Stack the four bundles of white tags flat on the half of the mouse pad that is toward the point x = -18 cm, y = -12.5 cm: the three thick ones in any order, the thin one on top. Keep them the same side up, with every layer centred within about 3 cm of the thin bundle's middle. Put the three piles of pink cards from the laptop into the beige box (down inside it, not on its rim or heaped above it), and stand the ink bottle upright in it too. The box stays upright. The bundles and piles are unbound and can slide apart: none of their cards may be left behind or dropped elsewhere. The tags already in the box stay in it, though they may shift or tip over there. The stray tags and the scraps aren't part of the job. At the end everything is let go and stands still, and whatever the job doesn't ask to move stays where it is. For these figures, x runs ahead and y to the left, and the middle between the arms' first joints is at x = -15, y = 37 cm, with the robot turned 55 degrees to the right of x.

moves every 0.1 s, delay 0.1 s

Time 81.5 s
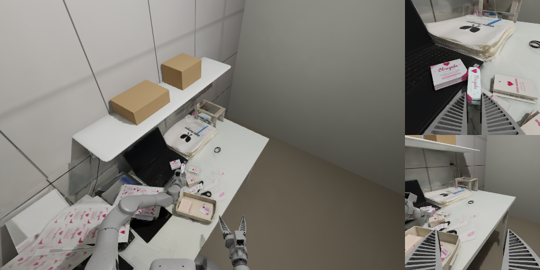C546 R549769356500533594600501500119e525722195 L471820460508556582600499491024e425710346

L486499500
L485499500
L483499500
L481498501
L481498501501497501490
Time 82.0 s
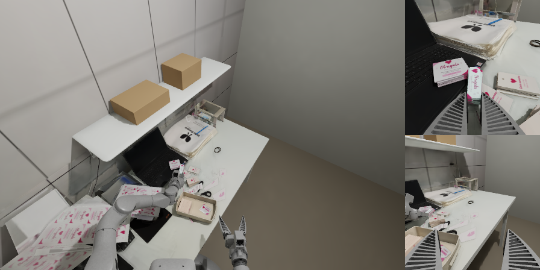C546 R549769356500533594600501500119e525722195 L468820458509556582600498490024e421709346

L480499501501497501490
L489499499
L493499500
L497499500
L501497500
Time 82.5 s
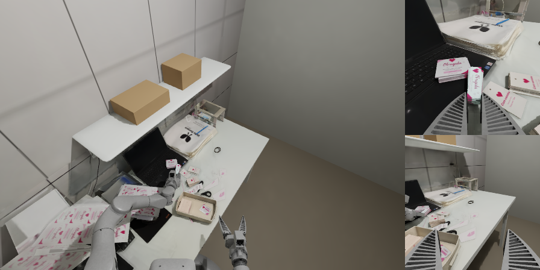C546 R549769356500533594600501500119e525722195 L462820458506556583600499493025e418708346

L503495500
L502488501
L502482501
L500476496
L499473491
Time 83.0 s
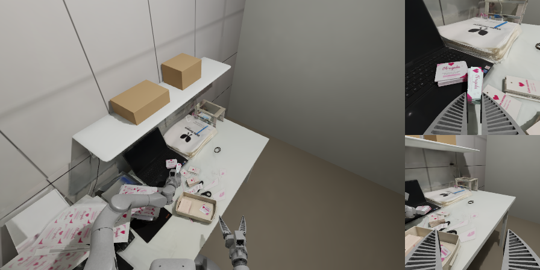C546 R549769356500533594600501500119e525722195 L463814457506556583600499493025e415704347

L497469489
L496466488
L497478494
L498490501
L499497501
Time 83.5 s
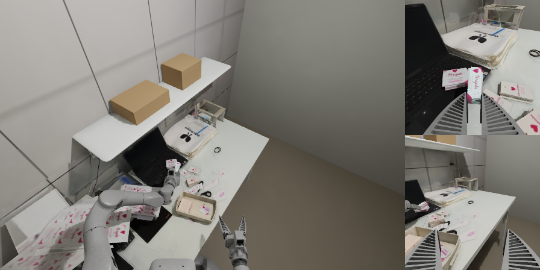C546 R549769356500533594600501500119e525722195 L462803452506556583600499493025e408695347

hold
hold
L499499502
L500499501
hold
hold
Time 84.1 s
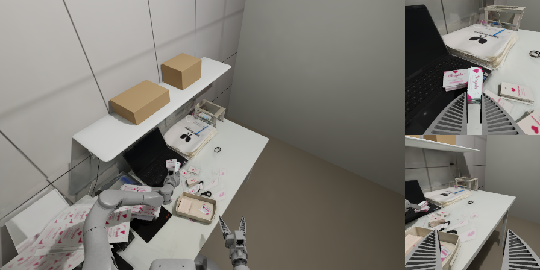C546 R549769356500533594600501500119e525722195 L463803452507555583600499492025e407694346

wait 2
L508499497501504500490e498499500
L530495486502514501490e494495499
L555492468502527501490e487489497
L571493444501536501490e482485495
L573495420500540501490e480483494
L567496401498541500490e480483493
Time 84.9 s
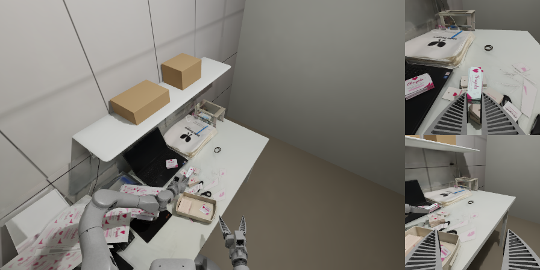C546 R549769356500533594600501500119e525722195 L495801423551553567579501439024e402690345

L552497397497537500490e481484492
L534496411498529500490e485487493
L518497442498518500490e490492495
L506497478499507500490e495496498
L500499496
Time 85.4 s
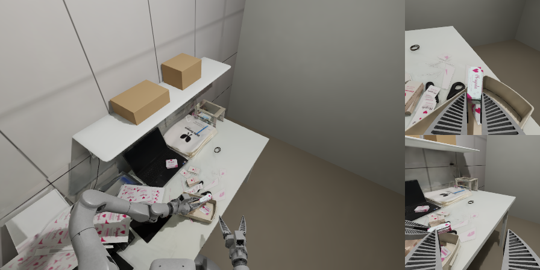C546 R549769356500533594600501500119e525722195 L508799392572555543552499415024e396685342

hold
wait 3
L500504499500507501490
L500507499500515500490
L499508502500517500490
L499508503500517500490
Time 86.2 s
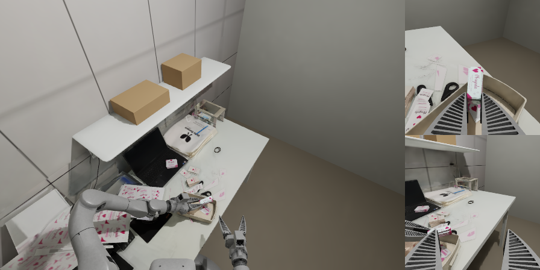C546 R549769356500533594600501500119e525722195 L508802391578555530536499407024e397686343

L501508501500517500490
L502507501501517500490
L502507500501518500490
L502508499500518499490
L503510499500518499490
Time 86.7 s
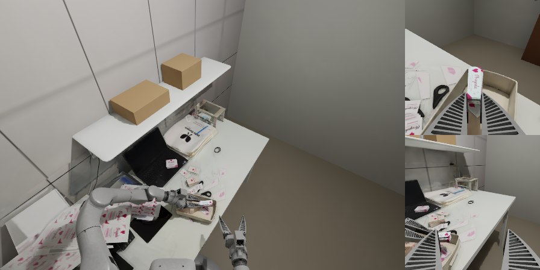C546 R549769356500533594600501500119e525722195 L507805391583555501501499400024e407693346

L502512498500518500490
L503514499500512500490
L504517498500508500490
L504516497499506499490
L505512498499504499490
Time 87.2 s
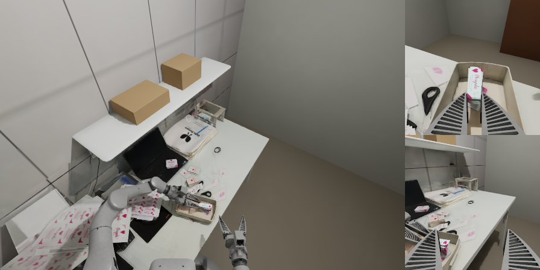C546 R549769356500533594600501500119e525722195 L507812391581556486483499401024e417704347

L504513498
L504512499
L504511498
L504509498
L504507499
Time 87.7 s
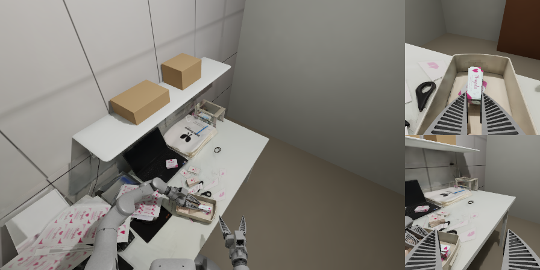C546 R549769356500533594600501500119e525722195 L507819391581557484481499402024e423713345

L504503499
L504499499
L504497500500500498523
L504497500500500498523
L504498499500500499517
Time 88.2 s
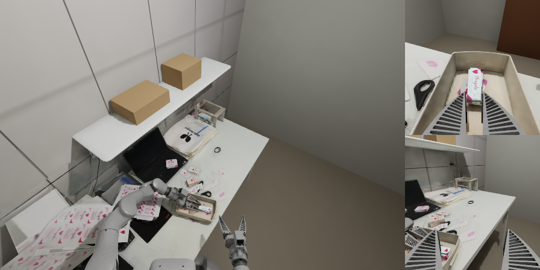C546 R549769356500533594600501500119e525722195 L507819391581556484481499402043e425715345

L503498499
L501499502
hold
hold
L500492498
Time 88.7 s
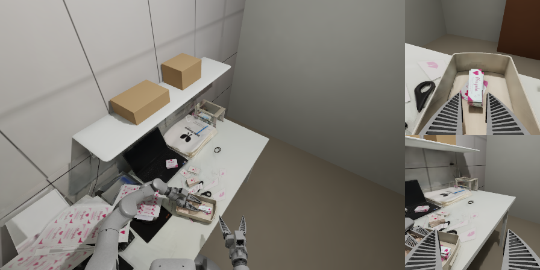C546 R549769356500533594600501500119e525722195 L508819391582556484481499402045e424713345

L499484499
L494476504
L492473505
L488470506501500501540
L485469506501500501540
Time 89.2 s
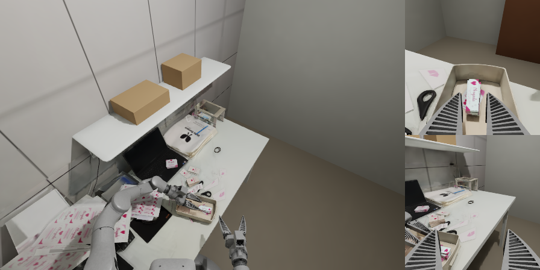C546 R549769356500533594600501500119e525722195 L507807390582554483481499402063e418705347

L489482506501499501536
L495494505501499501518
L497502501500500501509
L497502501
L498502500
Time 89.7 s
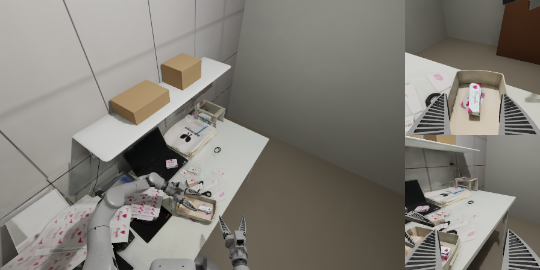C546 R549769356500533594600501500119e525722195 L505802391582555484482499402098e414698347

L499502500
L499502500
hold
hold
hold
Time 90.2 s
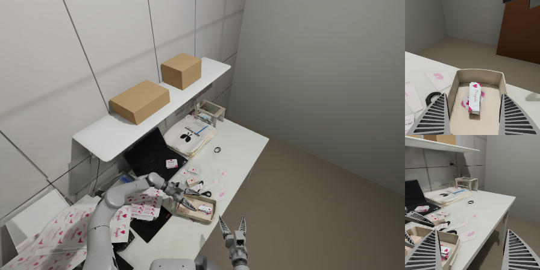C546 R549769356500533594600501500119e525722195 L504803391582555484482499402098e414698347

hold
L501499503501499500500e499499500
L506497510501496499500e500499500
L511492523502492497500e500500500
L516488535502488495500e501501500
L519485544503484493500e501502500
L517485551503481493500e501503500
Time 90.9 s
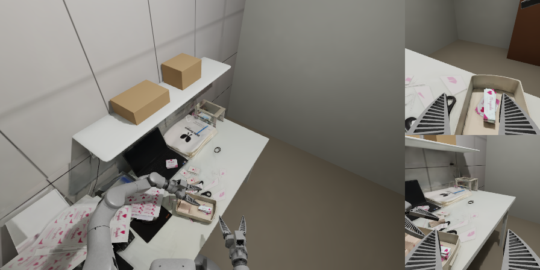C546 R549769356500533594600501500119e525722195 L511798407587549503501504400098e414699347

L514483557503479492500e501503500
L509483563502476492500e502503500
L501485566501474493500e502503500
L492486568501472493500e501502500
L482490567500470494500e501503500
